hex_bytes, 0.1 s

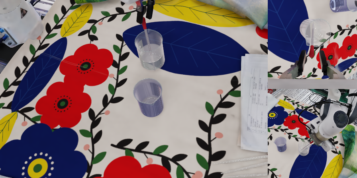R -78 629 640, -24 94 -25, -61 -35 -71, 32. Camera 787, -15 84 53, 98 17 0

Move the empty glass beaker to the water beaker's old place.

8588497B88308147CB9BA
